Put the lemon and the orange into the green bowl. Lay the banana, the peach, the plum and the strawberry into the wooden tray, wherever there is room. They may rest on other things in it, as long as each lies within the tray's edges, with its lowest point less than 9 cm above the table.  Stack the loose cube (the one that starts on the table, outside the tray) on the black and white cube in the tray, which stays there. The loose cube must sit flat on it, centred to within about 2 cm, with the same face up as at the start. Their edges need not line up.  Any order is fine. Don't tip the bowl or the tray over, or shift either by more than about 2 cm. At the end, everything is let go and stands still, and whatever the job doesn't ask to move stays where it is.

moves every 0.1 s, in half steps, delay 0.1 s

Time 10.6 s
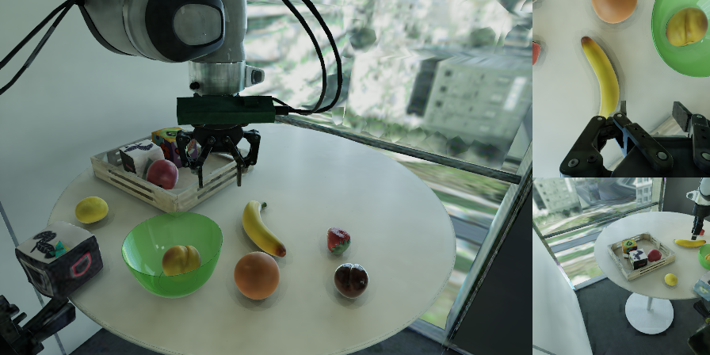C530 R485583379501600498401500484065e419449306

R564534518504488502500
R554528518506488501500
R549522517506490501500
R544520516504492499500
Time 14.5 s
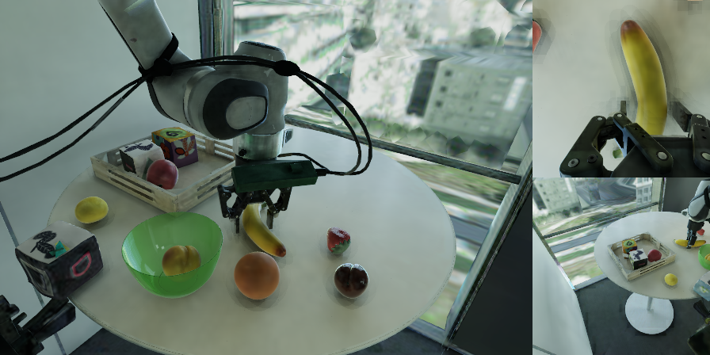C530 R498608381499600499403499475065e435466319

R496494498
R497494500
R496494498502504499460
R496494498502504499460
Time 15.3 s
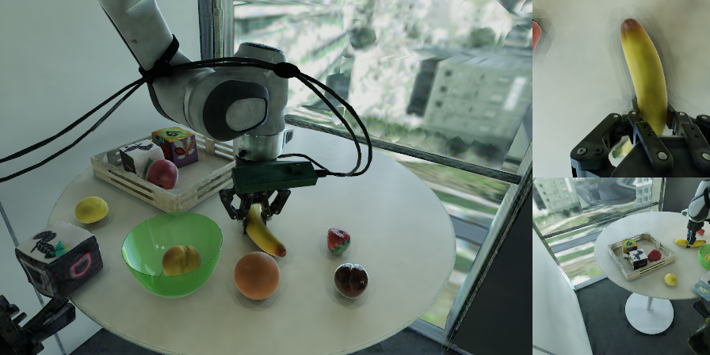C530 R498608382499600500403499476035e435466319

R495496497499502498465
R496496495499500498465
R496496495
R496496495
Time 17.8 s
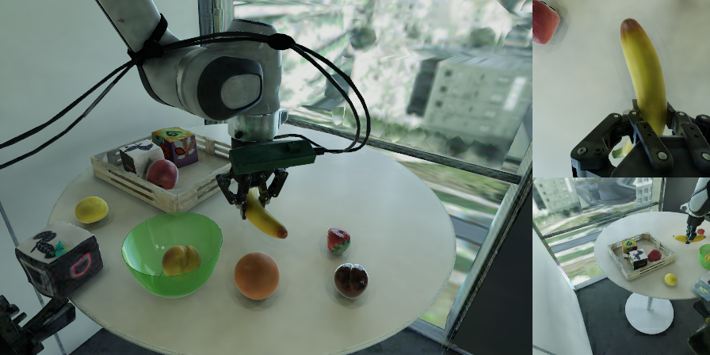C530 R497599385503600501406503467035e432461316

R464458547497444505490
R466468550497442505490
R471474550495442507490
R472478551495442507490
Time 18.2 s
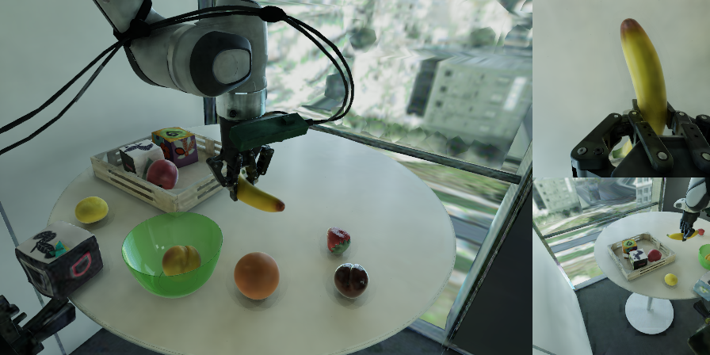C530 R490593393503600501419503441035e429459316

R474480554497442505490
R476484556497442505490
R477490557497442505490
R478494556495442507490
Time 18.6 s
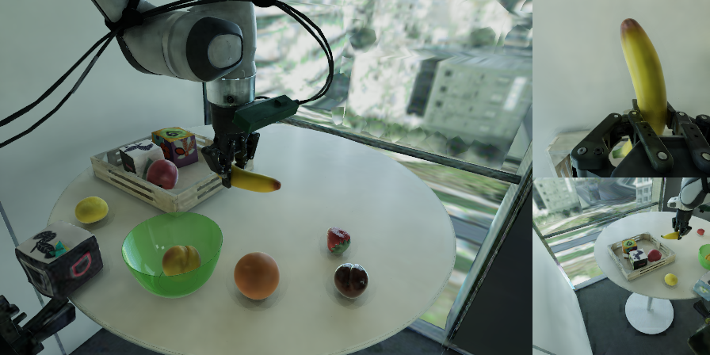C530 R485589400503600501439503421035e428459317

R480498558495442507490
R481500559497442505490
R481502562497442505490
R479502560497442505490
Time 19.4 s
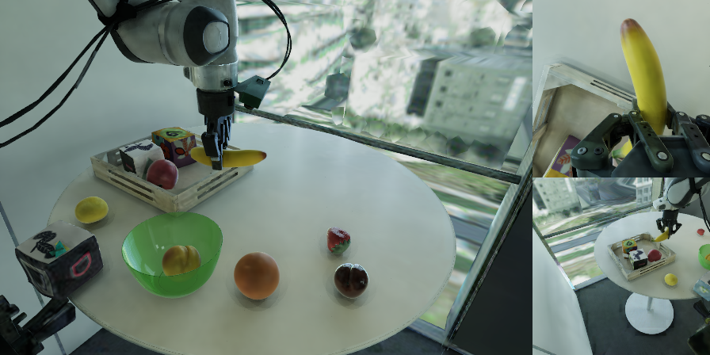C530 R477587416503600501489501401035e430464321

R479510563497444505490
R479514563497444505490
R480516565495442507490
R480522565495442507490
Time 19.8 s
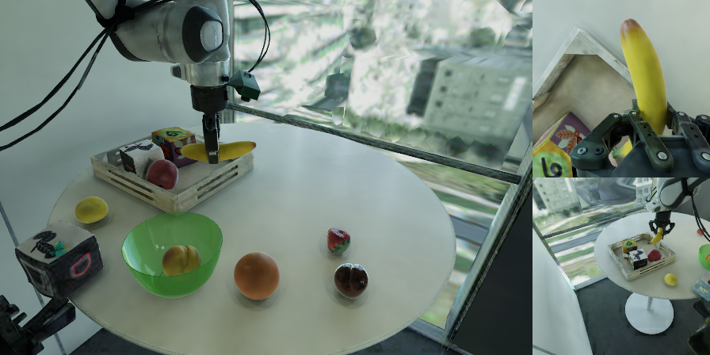C530 R472588424503600501516501401035e431468325

R482528566495442507490
R485544561496448508490
R490554554496456508490
R496552542498468507490
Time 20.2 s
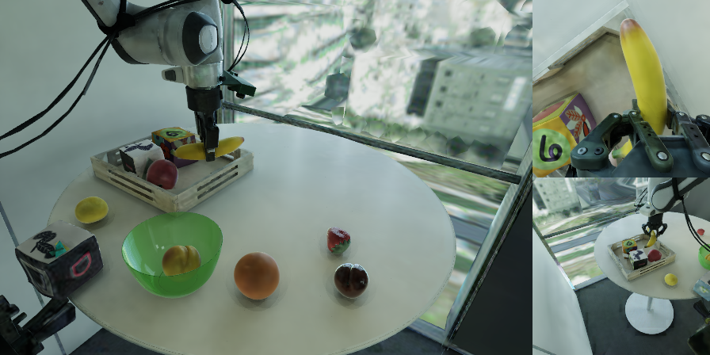C530 R468592431503600501541500409035e432474330

R503550529497480505490
R506544521497488505490
R508538517498492507490
R509530514499494506490
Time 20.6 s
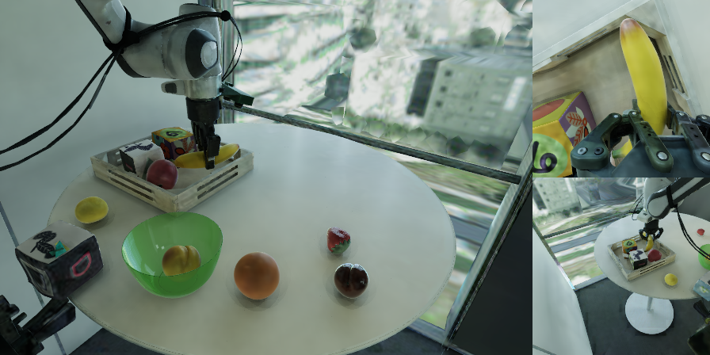C530 R468599434503600500548499412035e433479333

R507526512499496506490
R507524512501496504490
R507524512
R507522512
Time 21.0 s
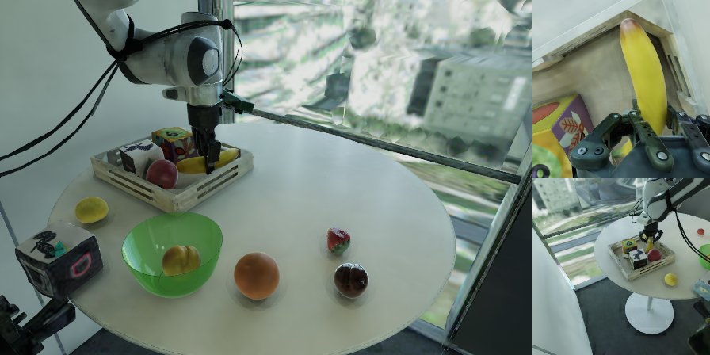C530 R468602433502600499548498412035e434481334

R506516511
R506508508
R506504508
R506504508
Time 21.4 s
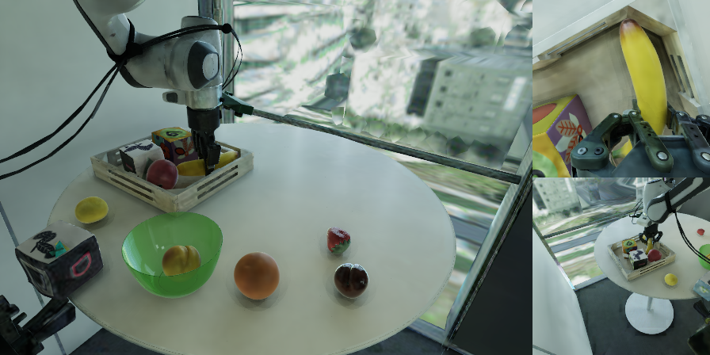C530 R467603433502600499548499412035e434482334

R506504508501498504514
R508504507501498504511
R506504508501498504511
R506504508501498504505
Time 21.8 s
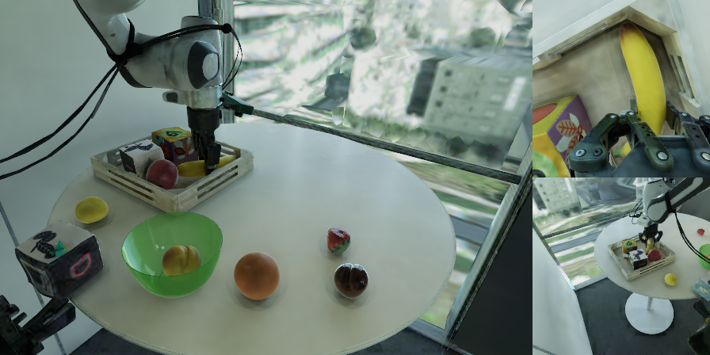C530 R468603434502600500549499413046e434482334

R505506506
R503506503
R498504501
R494500499
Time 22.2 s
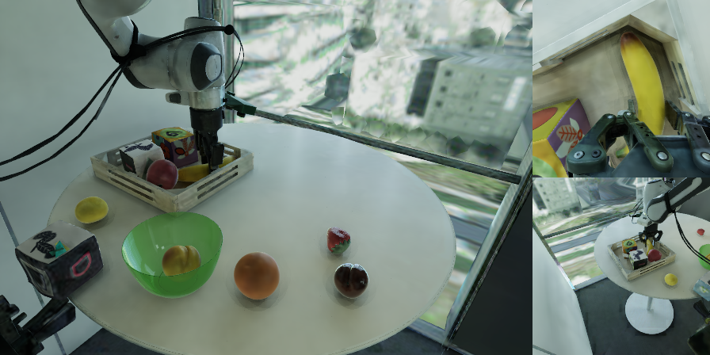C530 R469604434502600500549499413046e435483334

R493496498
R493496498
R495496497
R496496495
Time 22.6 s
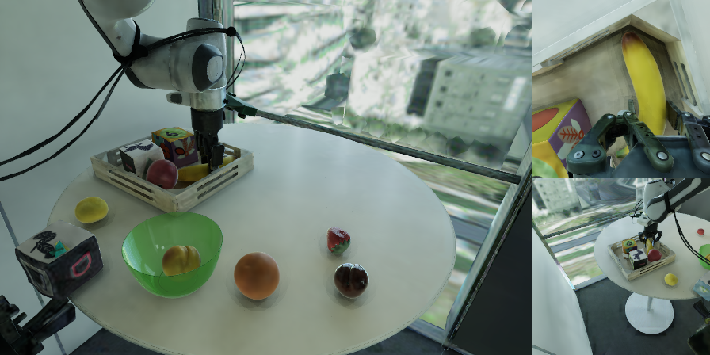C530 R468604435500600500549500413046e435484334

R499498496
R499498496
R500498497
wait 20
R499484493
R497466490
R498442478500512500500
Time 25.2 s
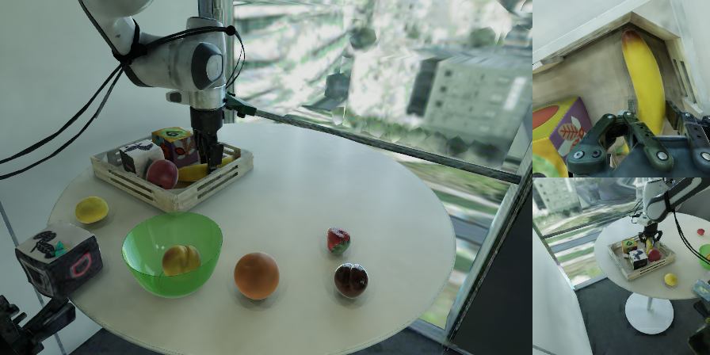C530 R468603434500600500549500413046e435482333

R496424470500524500500
R497426458500540500500
R497434448500548500500
R496450441499554498500
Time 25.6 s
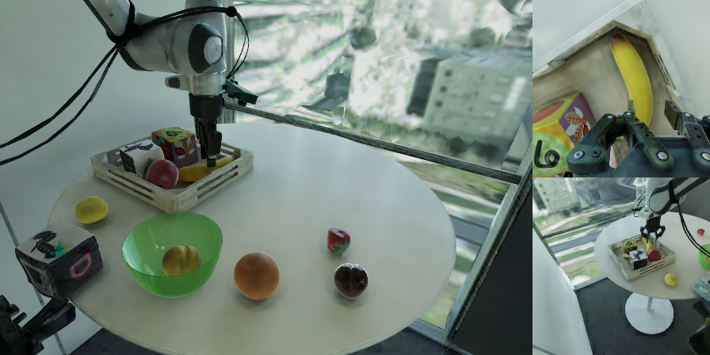C530 R469593430500600500537500407046e433475330

R496464438499558498500
R495474440499558498522
R496480444502558499522
R497482448503558497520
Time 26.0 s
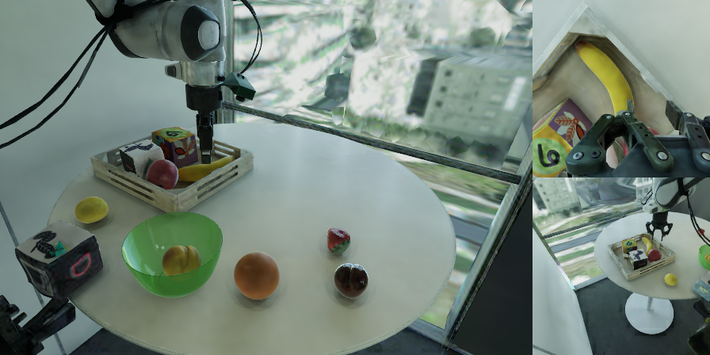C530 R468588421499600497510497401057e430467324

R499484452505560496511
R499486454506560495500
R500486456507560497500
R499488457507558497500
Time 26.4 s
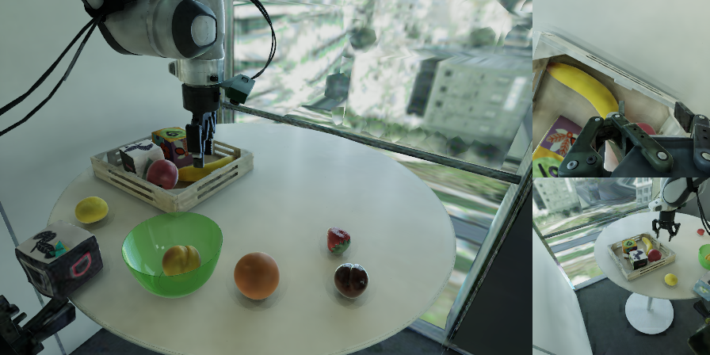C530 R469586412499600497481496402069e427461320

R500488456506558495500
R500490456506558495500
R500490459506558495500
R500492459506558495500
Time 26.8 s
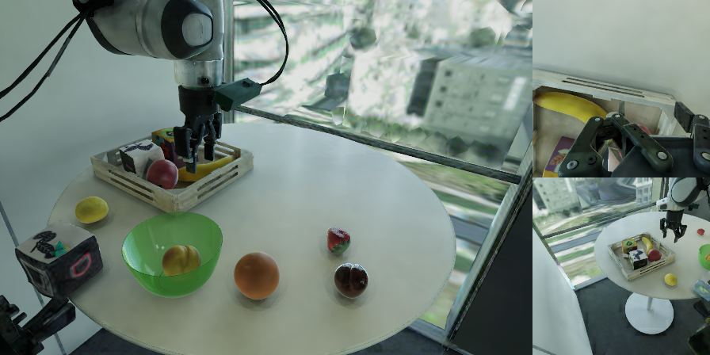C530 R469585405498600497458496409069e425457316

R500492459506558495500
R500492462506558495500
R500492462506558495500
R501492463505558493500
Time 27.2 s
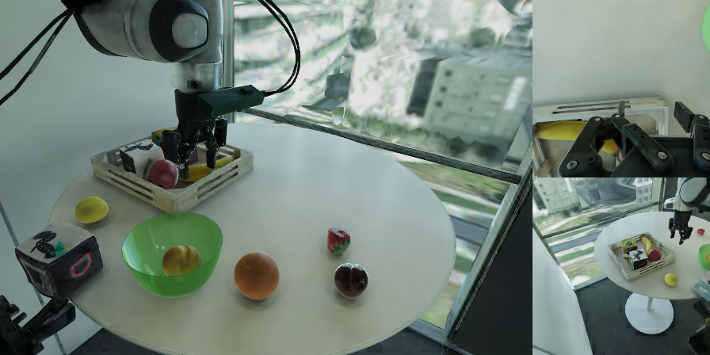C530 R469585395498600497431496427069e421452311

R501490463505558493500
R499490464505558493500
R498490466507556492500
R498490466507556492500
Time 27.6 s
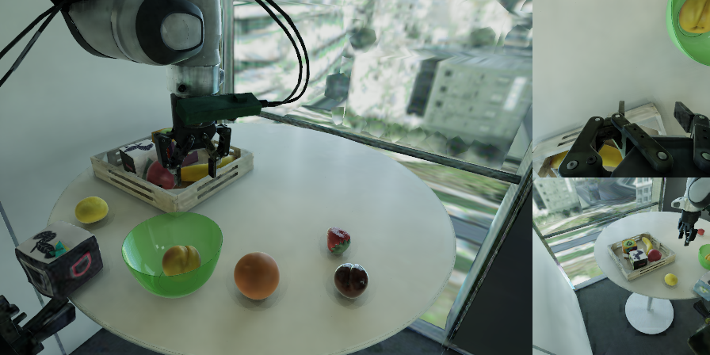C530 R469584387497600496414496450069e418449307

R499490464505556493500
R501490466506558495500
R502490468506558495500
R502490468505556493500
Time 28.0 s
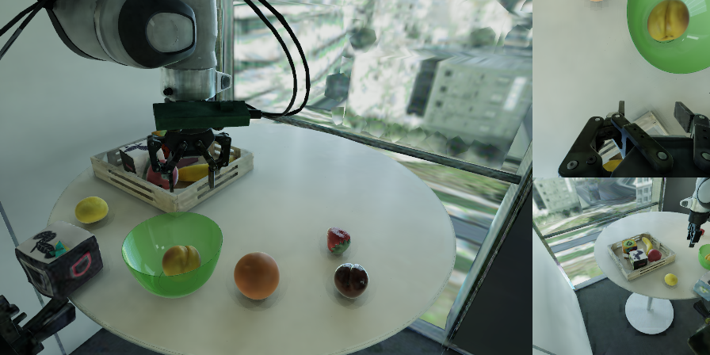C530 R468584378497600497403496476069e415446303

R502490468505556493500
R502490468507556492500
R502490468507556492500
R504490466505556493500
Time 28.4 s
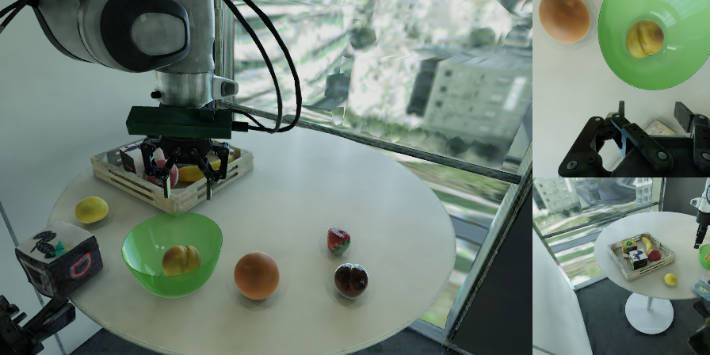C530 R468583370497600497400497504069e413444299

R504488466505556493500
R505488468505558493500
R506488469505558493500
R506490469505556493500
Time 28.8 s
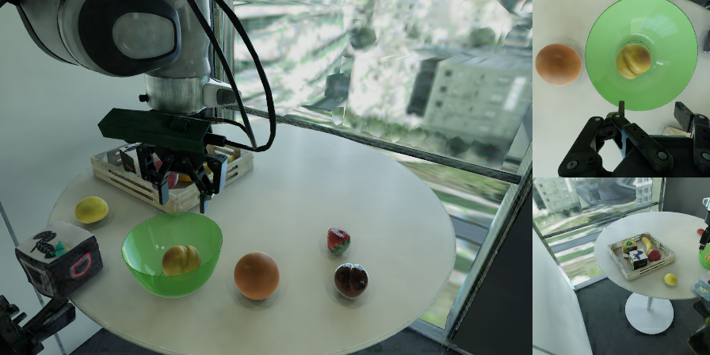C530 R468583362497600497405498532069e410442294

R506492469505556493500
R508496468504556492500
R510498468504556492500
R512496483504540492500
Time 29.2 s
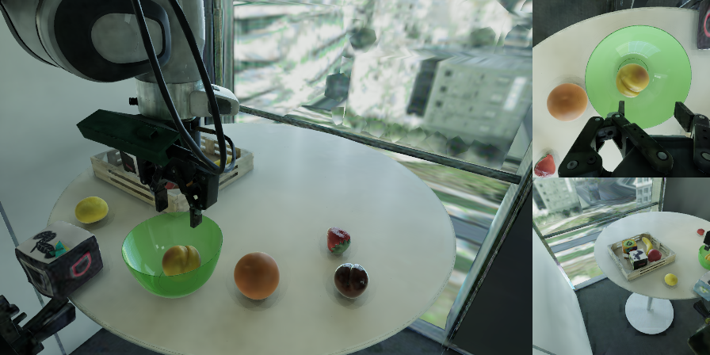C530 R467583354496600497418499557069e408441291

R517502486504536492500
R518506491504534492500
R521508491504532492500
R522508495504526492500
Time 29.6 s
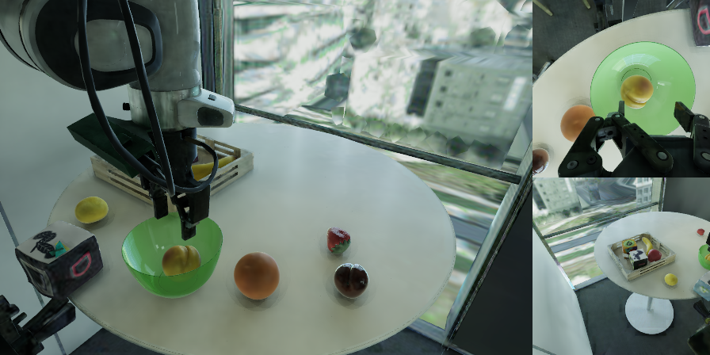C530 R467584350496600498429499571069e407440289

R520508502504516492500
R518510506504510492500
R516512510505506493500
R514516511503504495500
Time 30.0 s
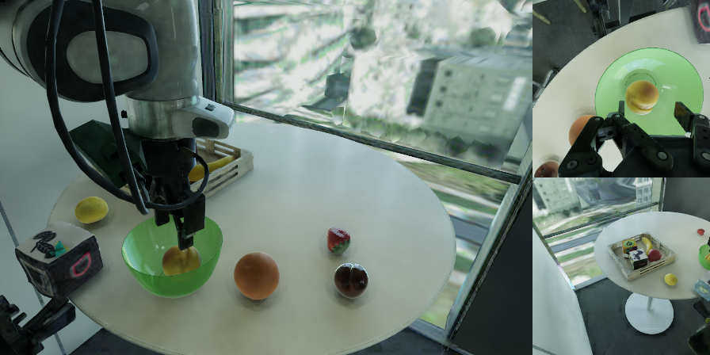C530 R467586348497600498434499575069e407440289

R516516513503504495500
R517512515503504495500
R519510518502502493500
R521508519502502493500
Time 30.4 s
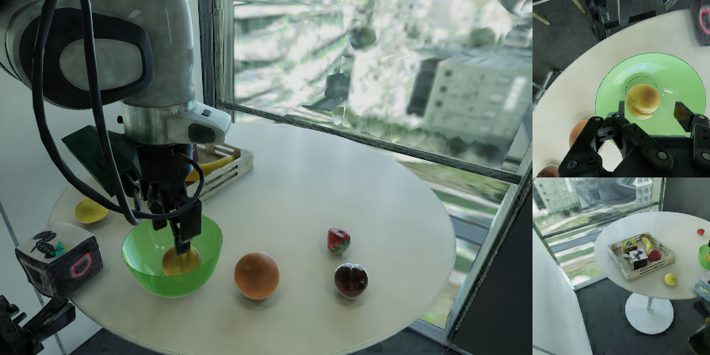C530 R466587347497600498434499575069e407440289

R524508520502502493500
R524506520502502493500
R522506521503502495500
R518506516
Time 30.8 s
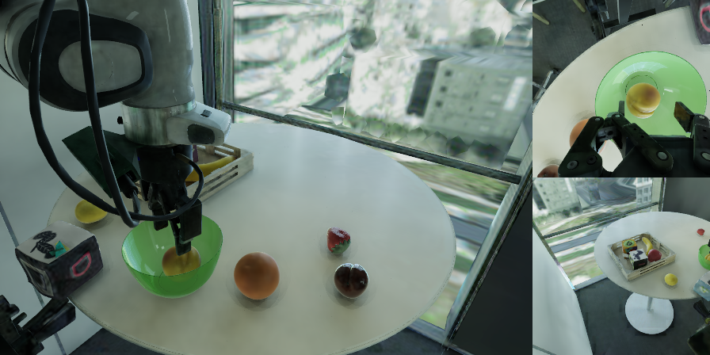C530 R467587348498600500435499576069e407441289

R516506513
R512504511
R509500508
R504498505
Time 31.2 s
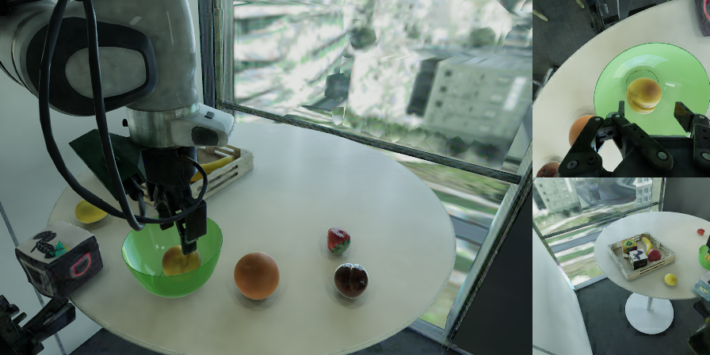C530 R469588349499600500436499576069e409441290

hold
hold
R497498497
R497498497
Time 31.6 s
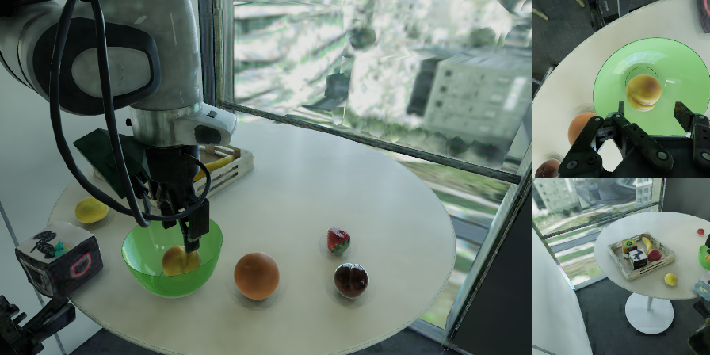C530 R469588350499600500435499576069e409441291

R497498497
R497498497
R497498497
R497498497
R497498497
R497498497
R497498497
R497498497
R497498497
R497498497
R497514500
R500528503
R500550503
R500564503
R502562506
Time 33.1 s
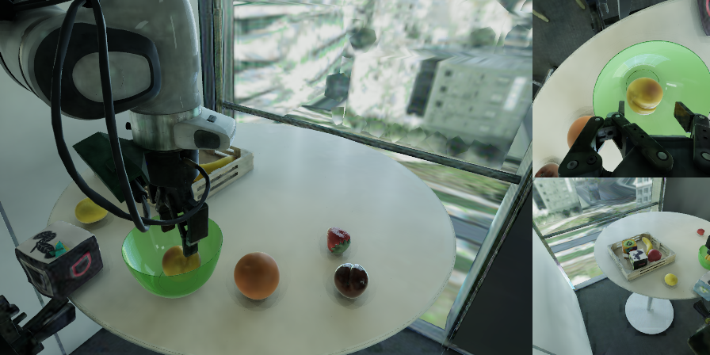C530 R468591349498600499435500576069e411442293

R505560509
R508554509
R509548511
R509536511
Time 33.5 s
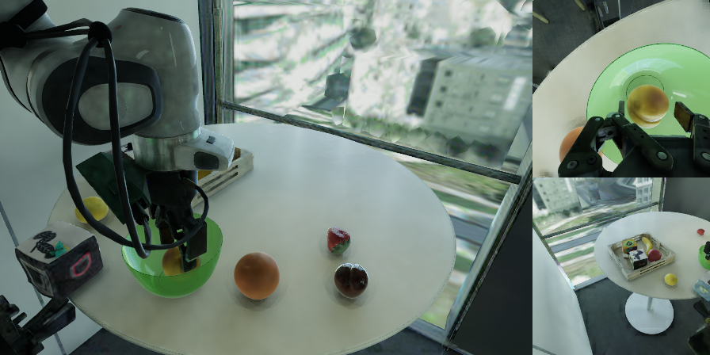C530 R468597349498600498435500576069e414444297

R510532512
R510528512
R510530512
R510530512
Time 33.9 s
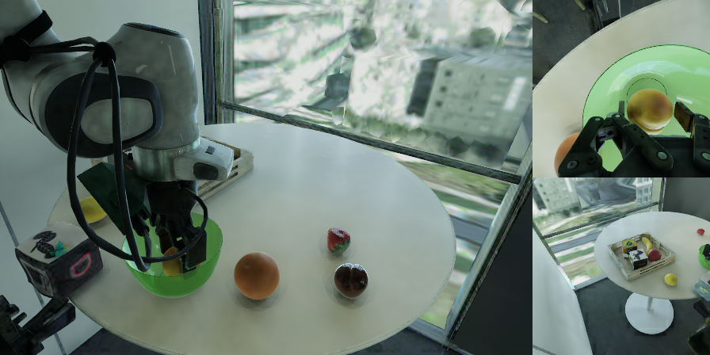C530 R467601348498600498435500576069e416445299

R508522509
R506512508
R508508509
R508506509
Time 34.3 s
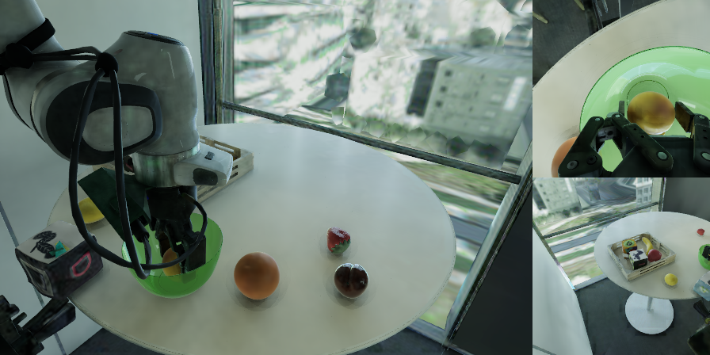C530 R467602348498600498435500576069e417446300

R508506509505500496460
R508506509505500496460
R508506509505500496460
R508506509503500497460
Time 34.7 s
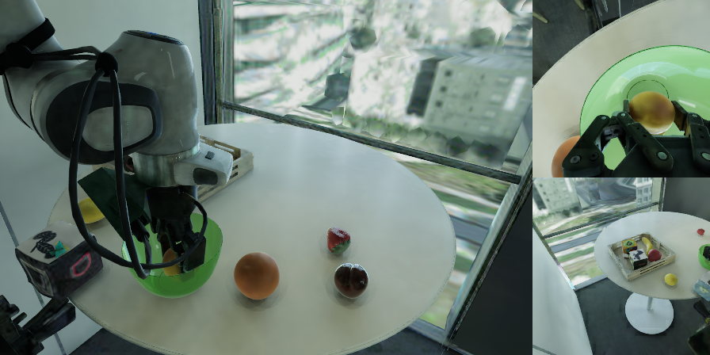C530 R468602348499600498435500576056e417446300

R505508506503500497460
R503508503502500499460
R501508502502500499460
R498508501
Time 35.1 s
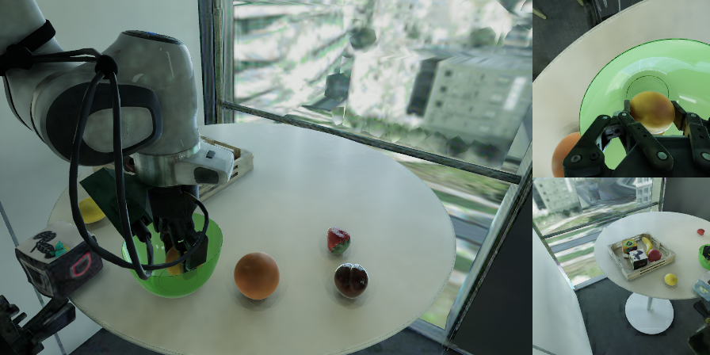C530 R468602349500600500435500576056e418446300

R497508500
R496508498
R496508498
R496508498
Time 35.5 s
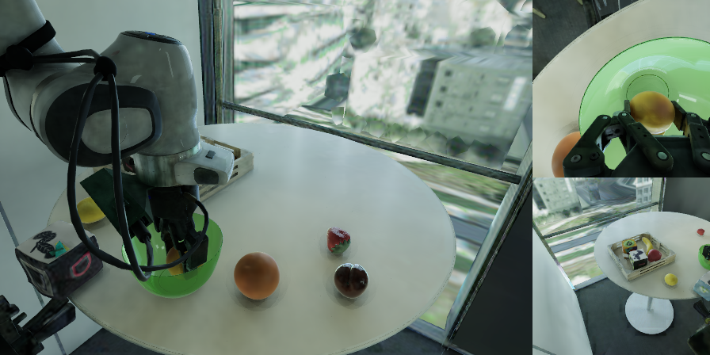C530 R469602349500600500435500576056e417446300

R496506498
R496506498
R496506498
R496506498
R496506498
R496506498
R496506498
R493490495
R491474492
R491446495
R489416496
R490392503498494501490
R489376509498492501490
R489376524497484503490
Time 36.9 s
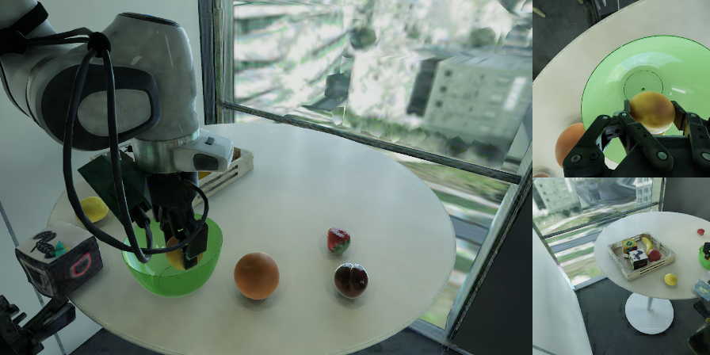C530 R468594351500600501434499575056e413444296

R489382534497480503490
R490400554496474501490
R492416566496470501490
R490438577496464501490
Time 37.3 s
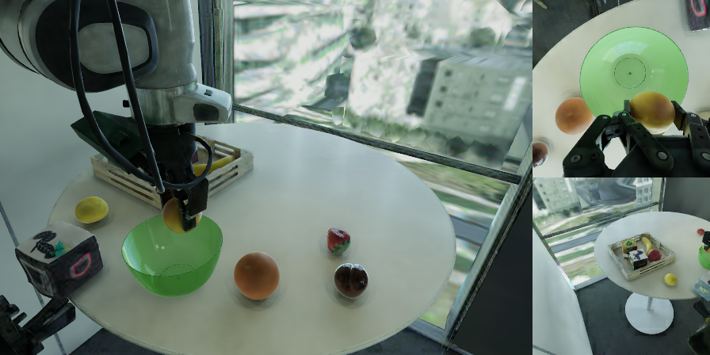C530 R467581359500600502427499568056e407441291

R491452582496462501490
R494470585494460502490
R495482589494460502490
R497496592493460503490
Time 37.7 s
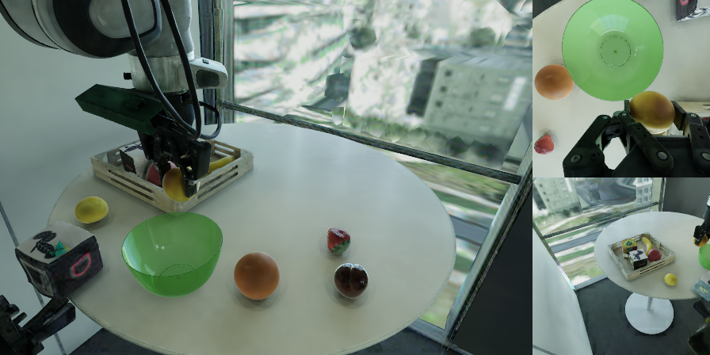C530 R465576372501600503415499553056e407442294

R497502595491460502490
R498506597491460502490
R500506595493460501490
R503506596493460501490
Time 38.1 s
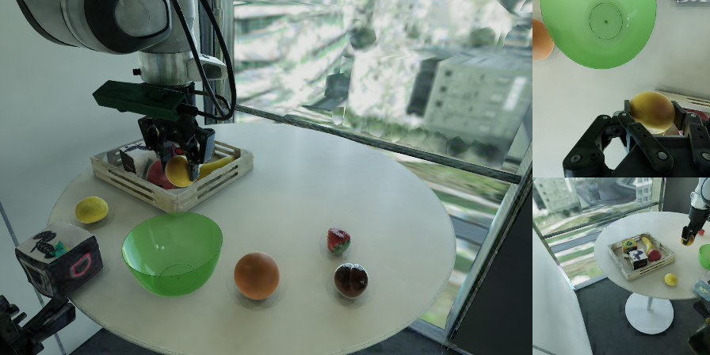C530 R463579386500600503407499536056e411445302

R504506594492460499490
R504504594492460499490
R504504594492460499490
R504504594493460498490
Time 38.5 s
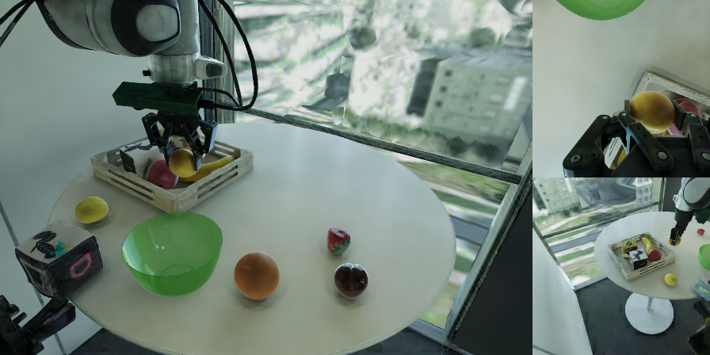C530 R461581400499600503401499517056e415450311

R506502596493460498490
R507504595493460498490
R507504595493458498490
R508504596493460498490
